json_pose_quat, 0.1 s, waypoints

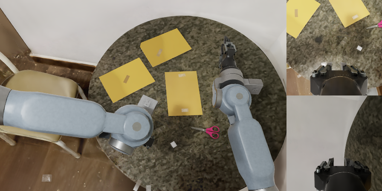R 746 -254 119, 95 -3 -31, -31 1 -95, 33. L 360 24 76, 14 -5 -99, -38 -92 -1, 28. Camera 151 0 910, 41 3 -91, 8 -100 0
{"right": {"position": [0.746, -0.254, 0.119], "rotation": [0.409, -0.562, 0.583, -0.421], "gripper": 0.033}, "left": {"position": [0.360, 0.024, 0.076], "rotation": [0.012, 0.978, -0.194, 0.075], "gripper": 0.028}}

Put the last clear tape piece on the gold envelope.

{"right": {"position": [0.746, -0.253, 0.118], "rotation": [0.410, -0.564, 0.581, -0.419], "gripper": 0.034}, "left": {"position": [0.290, 0.027, 0.064], "rotation": [0.018, 0.977, -0.196, 0.078], "gripper": 0.030}}
